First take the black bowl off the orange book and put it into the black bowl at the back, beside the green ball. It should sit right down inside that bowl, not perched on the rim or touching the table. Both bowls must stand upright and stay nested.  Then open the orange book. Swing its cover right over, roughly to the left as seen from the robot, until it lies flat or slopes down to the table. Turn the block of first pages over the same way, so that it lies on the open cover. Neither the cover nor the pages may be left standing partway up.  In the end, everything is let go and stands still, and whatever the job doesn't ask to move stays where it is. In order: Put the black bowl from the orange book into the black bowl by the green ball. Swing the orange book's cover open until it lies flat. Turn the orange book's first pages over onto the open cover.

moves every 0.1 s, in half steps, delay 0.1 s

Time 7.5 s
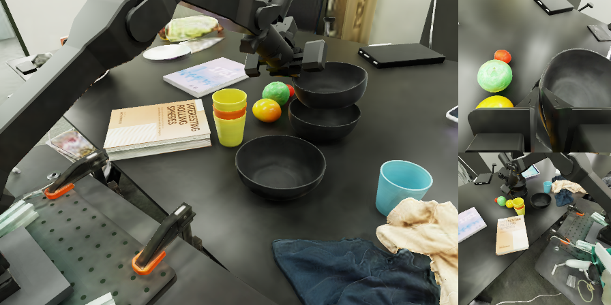C536 R537574425553567552582476447002

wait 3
R502520500
R500536502498500502499
R502548502
R502552504
R504548502
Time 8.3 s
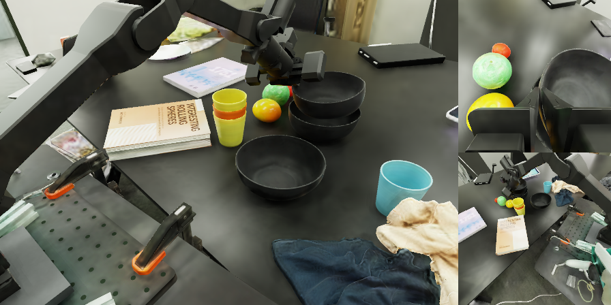C536 R537583426553568551582476447002

R502546500
R500528500
R498510500
hold
hold
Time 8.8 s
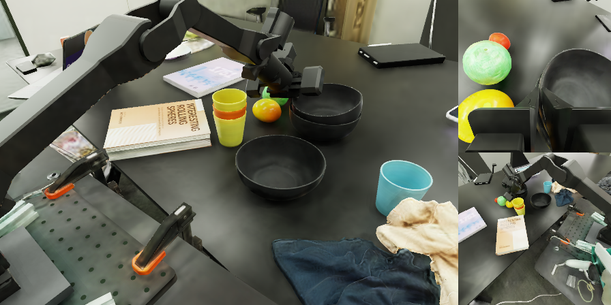C536 R537588426553568551582476447002

hold
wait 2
R502494500500500502523
R500490500498500502523
R500494500500500500518
hold
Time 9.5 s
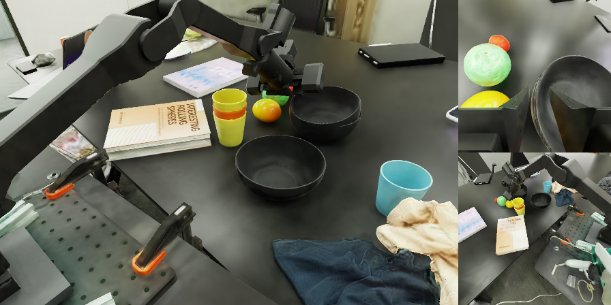C536 R537587426553568551581476447025

R500506500
R500502500
hold
hold
hold
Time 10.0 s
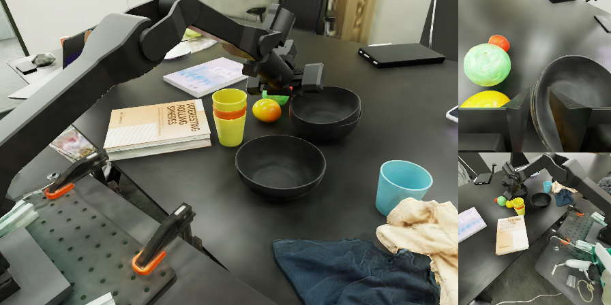C536 R537587426553568551581476447023

hold
R496480496
R490458492
R472442486502506508506
R458434483506514514506
R428436477510524524510
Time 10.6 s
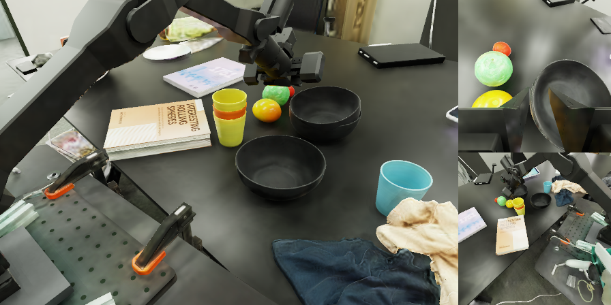C536 R533577423552569550580481443029

R404438475514530532507
R388456469516542538515
R384470465517552540510
R381486462517554540515
R381494460516552538508
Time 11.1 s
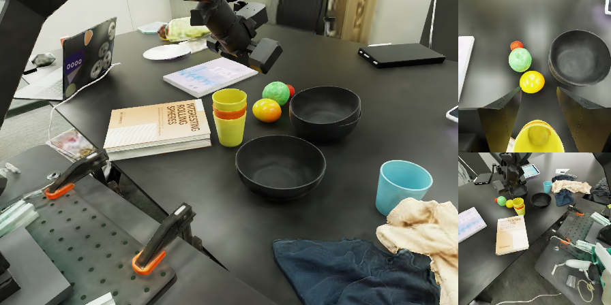C536 R506565416547579540554510417050

R381502462516552536515
R379510462514552534508
R381520462512550528513
R383526459510548522507
R385530461510546520513
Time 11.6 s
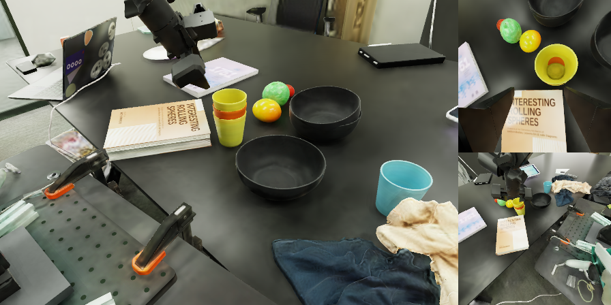C536 R477567407543586529508528404073

R383536461510546520508
R390548463510544518510
R396556465510544516505
R406568467510536512500
R416574471508530506500
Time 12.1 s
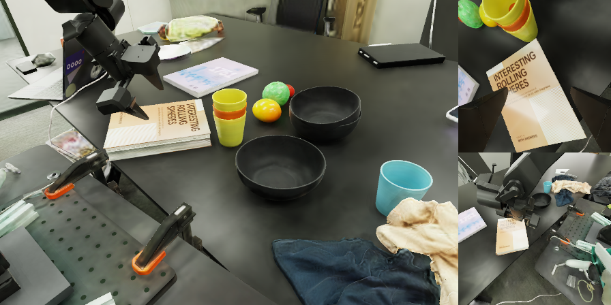C536 R450578398540589521468536412085

R438564479506522504500
R456546485504516502500
R480522492502508502500
R496508498
hold
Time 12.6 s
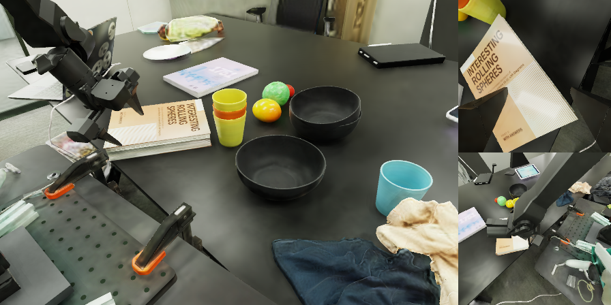C536 R441588394542589519458537417085

hold
hold
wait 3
R504522508
R514544516502500500500
R514546522
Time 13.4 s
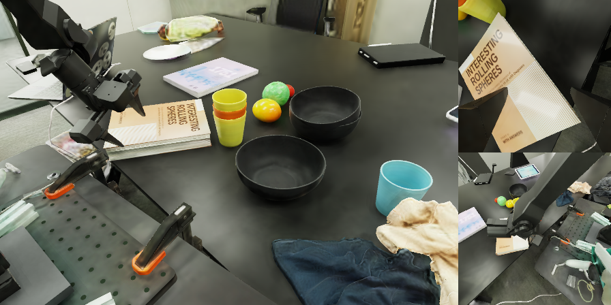C536 R441590395542589519458538417085

R512538524
R504510520
R500492514
R498474510502498500500
R498466510502496500500
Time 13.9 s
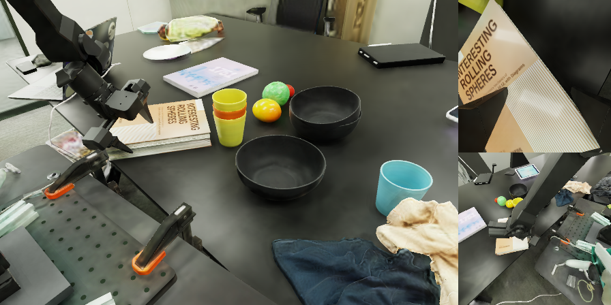C536 R443595399541589519458537417086

R496456512504486496500
R490452516506476494500
R486444520506464490500
R482436522508458486500
R480422526510456482500
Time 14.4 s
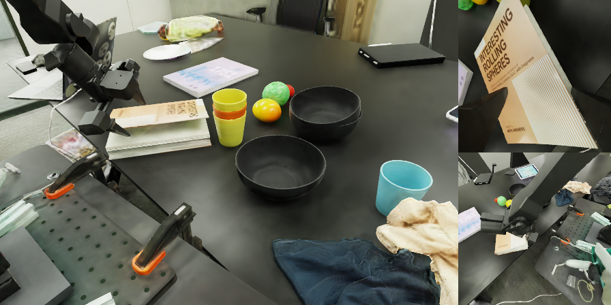C536 R440582403540586532481542411086

R478414530510456482500
R474406536506452478490
R471404546504446474490
R461418565496442468488
R451436577490440464492
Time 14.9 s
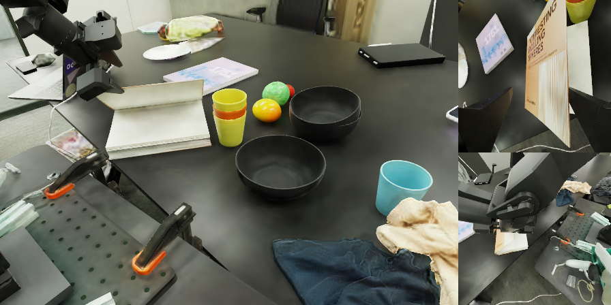C536 R434563412537577551524546414071

R453460587484442462494
R465474590481444460500
R473494592479444458500
R477508590479444456506
R489518580483446454516
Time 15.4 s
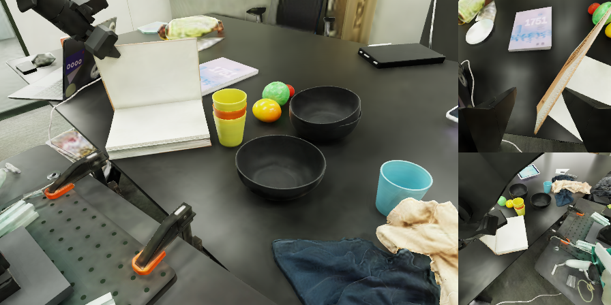C536 R423557436533574559578513439063

R497522570485446452514
R501536570487450452512
R501550574487452454506
R499572570491460460506
R493586562494466466500
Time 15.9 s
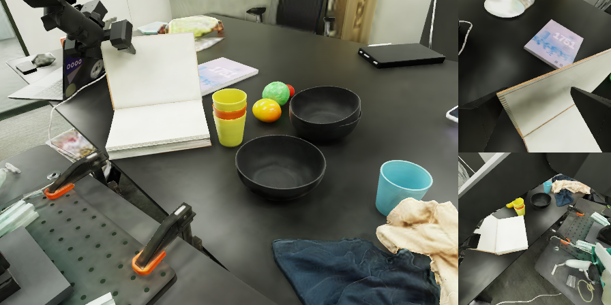C536 R423569453533568566594474480086

R491598546492468466500
R492604534488466464500
R492588514486466464500
R490572498484470468500
R472538494490480482500
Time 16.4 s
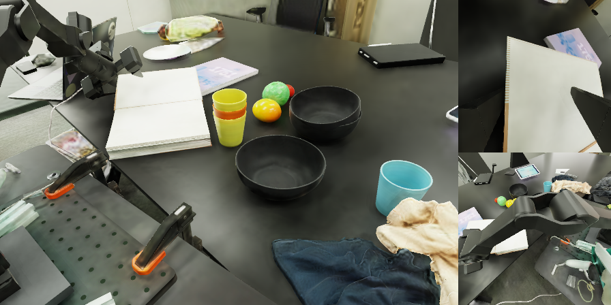C536 R421593459531566568585448512086

R458514495494488494500
R470500496
R490498500
hold
R504498500
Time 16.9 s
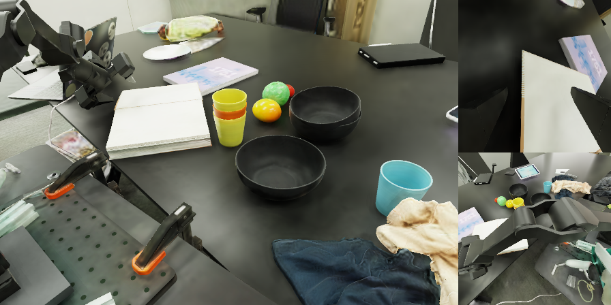C536 R416595458530567568583446517086

hold
hold
hold
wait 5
R500478488500508510500
R502456478502518520500
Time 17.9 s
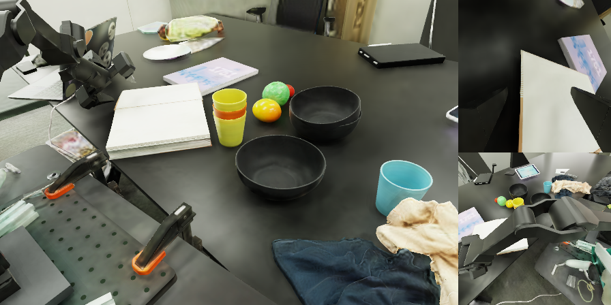C536 R416594457530568567584448516086

R511440454506538538500
R519438434509554550500
R529458422509568554500
R533476420509574552500
R535490416511574552500
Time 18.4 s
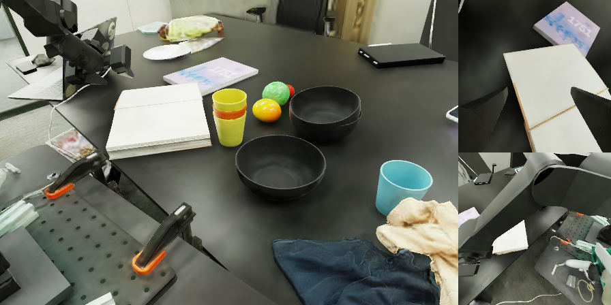C536 R420581442533575557593483468086

R537494414511576552500
R537498414511578548500
R533502414513578546500
R533510416515580540500
R533512418514584536500
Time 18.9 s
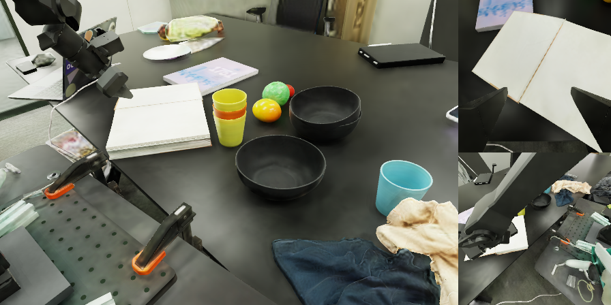C536 R429579422536583542550521416086

R531518418512584534500
R529522420514584534500
R529534420516582528500
R531542420514582524500
R523544436510564516500
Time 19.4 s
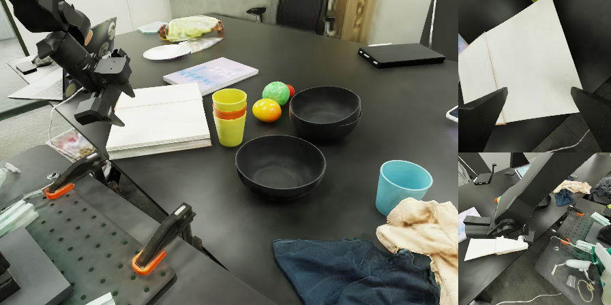C536 R438585402540589524475536410086

R517536456510546508500
R510520478506522502500
R504506492502508500500
hold
hold
